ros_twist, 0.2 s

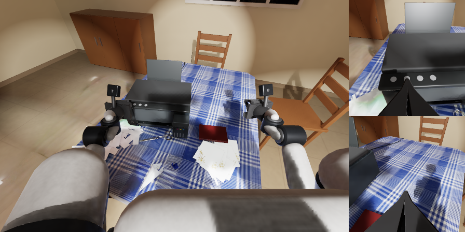R 565 -270 224, 95 17 -25, 18 -98 1, 0. L 563 266 221, 95 -17 -25, -17 -98 0, 0. Base. Camera 65 58 633, 70 0 -71, 0 -100 0

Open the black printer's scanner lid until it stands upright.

right_twist: {linear: {x: 0.000, y: 0.000, z: 0.000}, angular: {x: 0.00, y: 0.00, z: 0.00}}
right_gripper: {position: 0.000}
left_twist: {linear: {x: 0.002, y: -0.007, z: -0.022}, angular: {x: -0.07, y: 0.09, z: -0.22}}
left_gripper: {position: 0.000}
cmd_vel: {linear: {x: 0.000, y: 0.000}, angular: {z: 0.00}}
